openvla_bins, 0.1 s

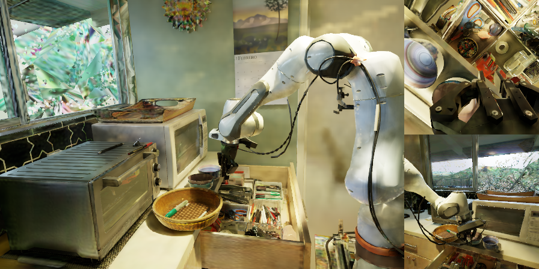R 101 180 1172, -9 93 36, 44 37 -82, 24. Camera 741, -5 -97 -22

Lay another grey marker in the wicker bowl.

134 128 135 127 132 128 70
